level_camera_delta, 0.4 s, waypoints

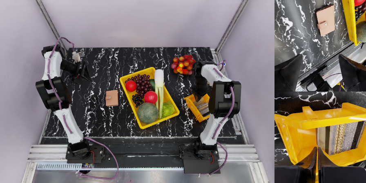R 354 895 463, 34 93 -16, 40 -29 -87, 1. L -305 803 539, 58 81 9, 82 -57 -11, 72. Camera 963, -1 86 50, 100 1 0

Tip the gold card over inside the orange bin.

R500495512522499510499 L500500500500500500499
